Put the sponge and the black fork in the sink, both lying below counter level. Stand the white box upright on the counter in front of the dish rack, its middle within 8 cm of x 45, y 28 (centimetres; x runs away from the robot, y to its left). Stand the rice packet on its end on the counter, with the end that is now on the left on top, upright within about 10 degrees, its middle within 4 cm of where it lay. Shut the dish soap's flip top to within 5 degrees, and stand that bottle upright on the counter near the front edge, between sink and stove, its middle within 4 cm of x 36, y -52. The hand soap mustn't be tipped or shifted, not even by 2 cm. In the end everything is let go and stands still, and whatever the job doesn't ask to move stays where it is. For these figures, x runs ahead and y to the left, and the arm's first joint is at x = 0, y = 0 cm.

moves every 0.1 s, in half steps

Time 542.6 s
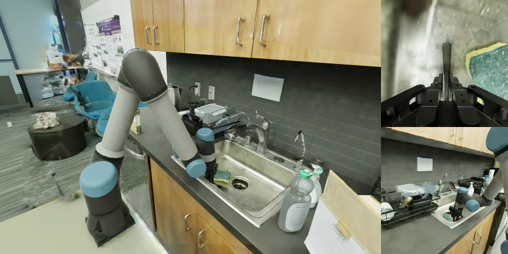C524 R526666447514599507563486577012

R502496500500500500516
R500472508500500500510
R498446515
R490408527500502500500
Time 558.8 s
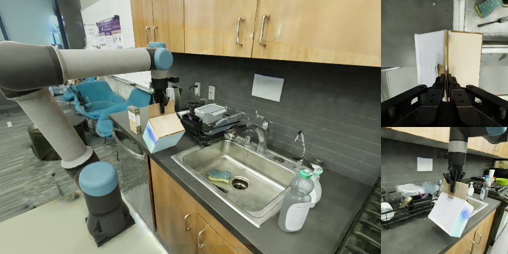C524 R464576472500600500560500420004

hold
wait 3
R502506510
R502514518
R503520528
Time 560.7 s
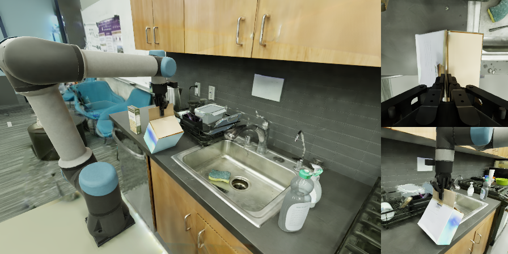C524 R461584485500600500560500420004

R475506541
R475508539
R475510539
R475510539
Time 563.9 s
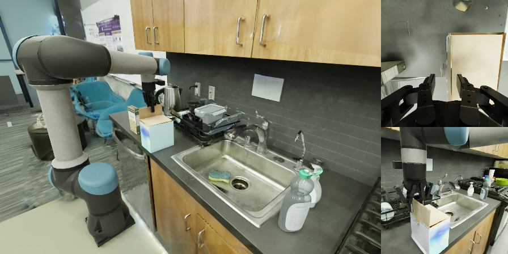C524 R443586511500600500560500420035

R522360457
R538364422500494500514
R552372396500492500514
R562380377500488500529
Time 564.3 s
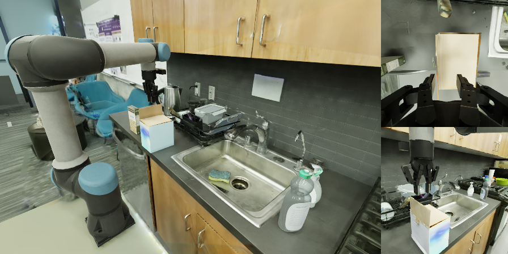C524 R447570503499600499562500421039

R551410399502490500529
R554414394502490500519
R554414387502490500525
R560406376500490500515
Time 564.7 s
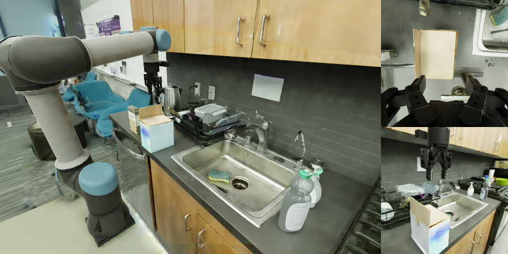C524 R453559490500600500565500424064

R563400365500490500510
R549420393500492500510
R551418390500492500500
R552416386500492500500
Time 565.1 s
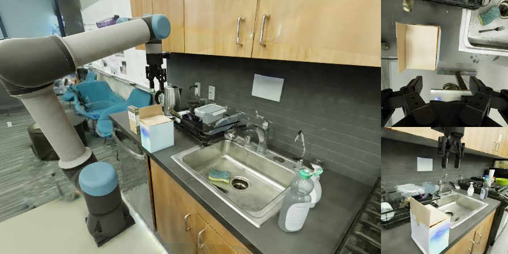C524 R460549476499600500568500427074

R557408374500490500500
R561400363500490500500
R545422392500492500500
R546420387500492500500
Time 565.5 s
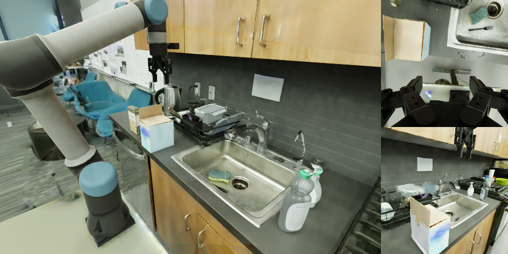C524 R467539462499600500571500429074

R548416385500492500500
R553408373500492500500
R558400362500492500500
R545422390500494498500
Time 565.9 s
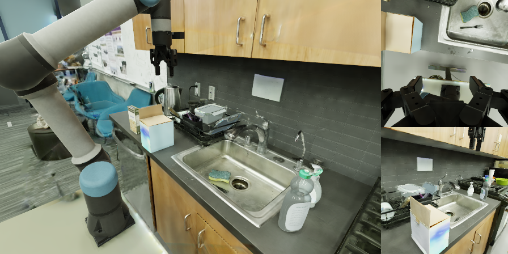C524 R473528448499600500573500432074

R544420388500494498500
R546418386500492498500
R549410374500492500500
R545416384500492500500
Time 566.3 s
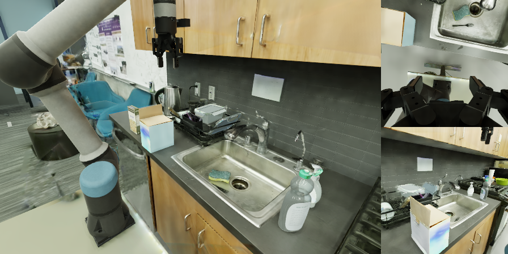C524 R478520436500600500575500434074

R540426397500494500500
R527450427
R517468454
R510482473
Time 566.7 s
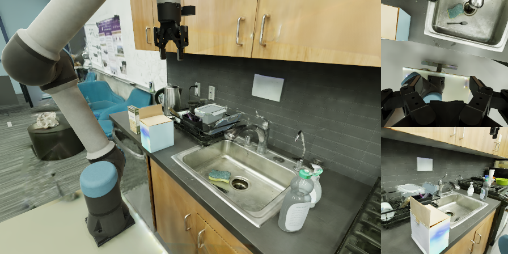C524 R483512424500600500576500435074

R505492486
R502496493
R501498496
hold
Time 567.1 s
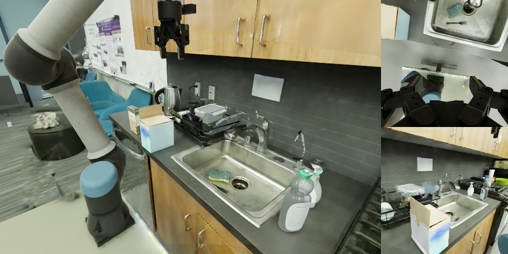C524 R483511423500600500576500436074

hold
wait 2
R528506497
R605528484
R715562454500498500500
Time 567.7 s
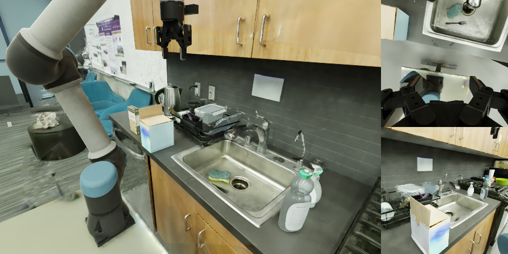C524 R488512422500600500576500436074

R703560455
R791602411
R728586424
R803636367500496500500
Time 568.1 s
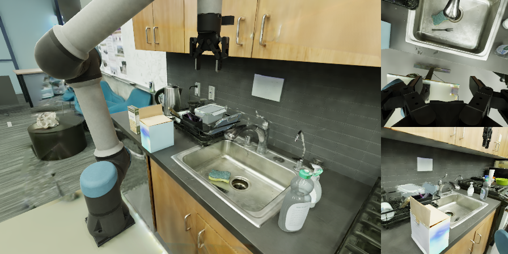C524 R518522415499600500577500436074

R734612388
R674588411
R719636355
R668610382
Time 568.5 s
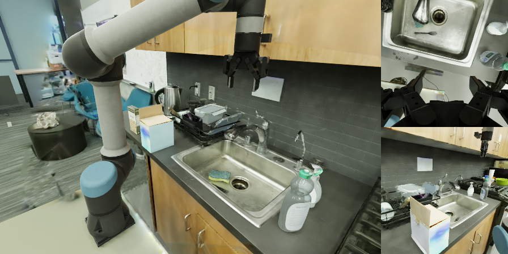C524 R545536401499600500578501437074

R722668315500498498500
R663634354
R679672309500496500500
R625630357
